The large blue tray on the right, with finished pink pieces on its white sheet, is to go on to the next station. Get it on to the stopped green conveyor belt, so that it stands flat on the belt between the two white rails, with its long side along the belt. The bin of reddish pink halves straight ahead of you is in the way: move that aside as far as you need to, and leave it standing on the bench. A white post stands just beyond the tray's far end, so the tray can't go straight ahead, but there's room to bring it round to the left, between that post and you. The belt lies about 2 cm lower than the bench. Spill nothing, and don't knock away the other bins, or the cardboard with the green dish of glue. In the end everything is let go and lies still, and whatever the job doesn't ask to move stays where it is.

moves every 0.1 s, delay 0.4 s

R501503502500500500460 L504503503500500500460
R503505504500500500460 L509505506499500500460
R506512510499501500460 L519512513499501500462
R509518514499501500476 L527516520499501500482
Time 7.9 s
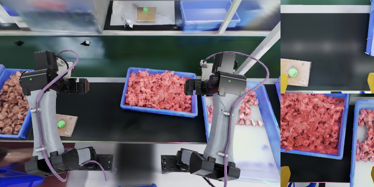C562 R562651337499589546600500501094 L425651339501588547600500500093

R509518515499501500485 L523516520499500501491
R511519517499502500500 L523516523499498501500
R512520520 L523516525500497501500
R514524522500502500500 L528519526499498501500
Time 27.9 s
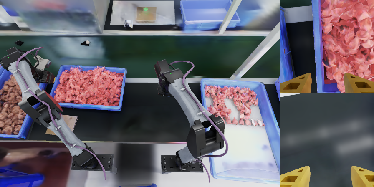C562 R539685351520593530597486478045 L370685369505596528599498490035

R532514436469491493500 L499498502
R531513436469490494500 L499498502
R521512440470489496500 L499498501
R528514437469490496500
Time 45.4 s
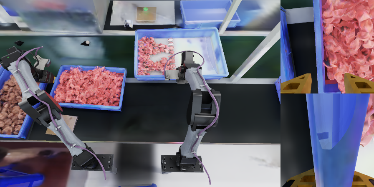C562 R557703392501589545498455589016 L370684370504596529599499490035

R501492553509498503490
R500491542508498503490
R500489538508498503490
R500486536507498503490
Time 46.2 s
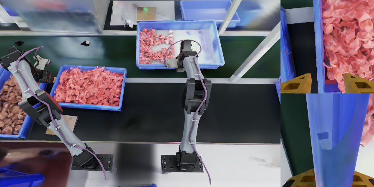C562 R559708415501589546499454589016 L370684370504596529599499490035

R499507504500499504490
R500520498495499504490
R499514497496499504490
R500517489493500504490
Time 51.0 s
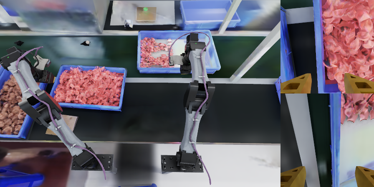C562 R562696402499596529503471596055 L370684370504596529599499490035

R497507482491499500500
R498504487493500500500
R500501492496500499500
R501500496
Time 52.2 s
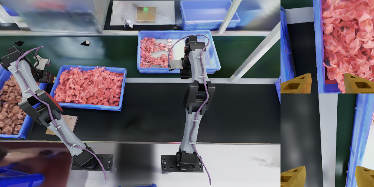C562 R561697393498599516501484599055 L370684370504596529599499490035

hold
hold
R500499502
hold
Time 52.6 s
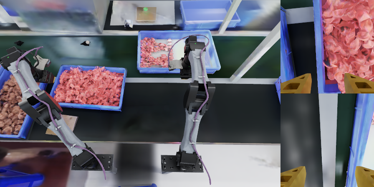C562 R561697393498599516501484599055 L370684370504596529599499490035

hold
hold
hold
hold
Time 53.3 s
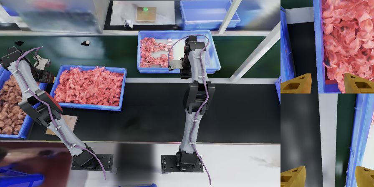C562 R561697393498599516501484599055 L370684370504596529599499490035

done
